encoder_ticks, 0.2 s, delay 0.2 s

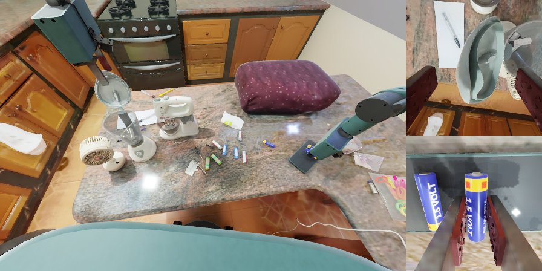R joints 46 70 102 100 137 -31 -14, 487 -401 38, 2 0 -100, -68 73 -1, 13. L joints -70 69 40 -80 -144 91 30, 538 306 299, 0 -1 -100, -94 -34 0, 61. Base. Head 5 57. Camera 212 7 523, 55 4 -84, 9 -100 1
2571,2844,3205,3190,3604,1698,1888,13,1254,2835,2505,1133,414,3086,2388,61,0,0,2048,2101,2699

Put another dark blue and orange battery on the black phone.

2554,2850,3198,3190,3602,1718,1891,24,1255,2822,2507,1081,425,3052,2369,42,0,0,2048,2101,2698
